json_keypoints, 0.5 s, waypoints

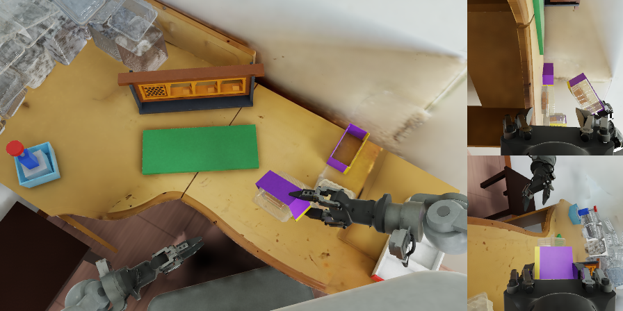R 330 -189 163, 47 75 -47, 44 27 86, 58. L 322 41 41, 27 -96 1, -1 1 100, 71. Camera 115 8 1083, 36 -9 -93, -25 -97 0
{"right": {"points": [273.3, -278.1, 220.2, 312.3, -199.0, 129.9, 346.7, -178.2, 196.5]}, "left": {"points": [289.3, 156.2, 39.4, 321.7, 41.3, 86.7, 322.2, 40.1, -4.4]}}

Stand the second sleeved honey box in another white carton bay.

{"right": {"points": [233.8, -321.3, 276.1, 263.4, -268.0, 166.2, 322.9, -261.5, 210.7]}, "left": {"points": [288.3, 162.3, 24.8, 320.4, 46.9, 71.7, 320.4, 46.4, -20.8]}}
